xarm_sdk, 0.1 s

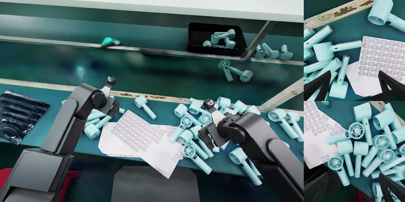R 372 -185 189, 26 14 -96, 52 -86 1, 86. L 495 216 139, 23 -11 -97, -44 -90 0, 83. Base. Camera 217 26 674, 50 0 -87, 0 -100 0
right.set_servo_cartesian([372.2, -185.5, 188.5, 179.2, -17.1, 31.5])
right.set_gripper_position(728)
left.set_servo_cartesian([494.9, 215.7, 138.6, -180.0, -14.9, -26.2])
left.set_gripper_position(705)
base.move(0.0, 0.0, 0.0)

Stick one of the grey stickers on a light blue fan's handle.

right.set_servo_cartesian([340.5, -188.1, 175.2, 178.9, -19.0, 35.5])
right.set_gripper_position(663)
left.set_servo_cartesian([481.7, 194.8, 134.6, -179.0, -12.9, -28.2])
left.set_gripper_position(661)
base.move(0.1, 0.0, 0.1)
